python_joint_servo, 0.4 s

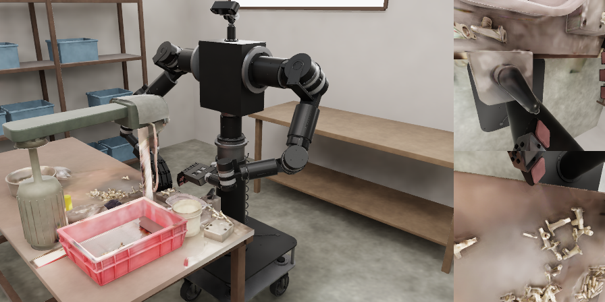R joints 121 -52 -133 -80 -61 -63 82, 345 -304 32, -65 37 -66, 72 56 -40, 117, tips -37 84 167, 69 210 227, 66 239 203, 64 257 170. L joints 54 81 143 62 57 58 81, 251 33 60, -91 -37 -18, -40 74 54, 117, tips -32 -91 165, 54 -218 212, 49 -244 186, 47 -262 154. Torso joints 65. Base. Camera 1502 1405 924, -67 -66 -34, -70 71 0
right.servo_j([2.105, -0.900, -2.317, -1.405, -1.073, -1.103, 1.423])
right.gripper.move(0.117)
right.move_thumb(-0.037, 0.084, 0.167)
right.move_index(0.069, 0.210, 0.227)
right.move_middle(0.066, 0.239, 0.203)
right.move_ring(0.064, 0.257, 0.170)
left.servo_j([0.951, 1.420, 2.503, 1.077, 1.000, 1.013, 1.419])
left.gripper.move(0.117)
left.move_thumb(-0.032, -0.091, 0.165)
left.move_index(0.054, -0.218, 0.212)
left.move_middle(0.049, -0.244, 0.186)
left.move_ring(0.047, -0.262, 0.154)
torso.move(0.065)
base.move(0.000, 0.000, 0.000)

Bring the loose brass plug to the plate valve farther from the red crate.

right.servo_j([2.107, -0.889, -2.312, -1.407, -1.065, -1.113, 1.423])
right.move_index(0.070, 0.210, 0.227)
right.move_middle(0.067, 0.239, 0.203)
right.move_ring(0.065, 0.257, 0.170)
left.servo_j([1.006, 1.426, 2.488, 1.144, 1.075, 0.936, 1.346])
left.move_index(0.055, -0.218, 0.212)
left.move_ring(0.048, -0.262, 0.154)
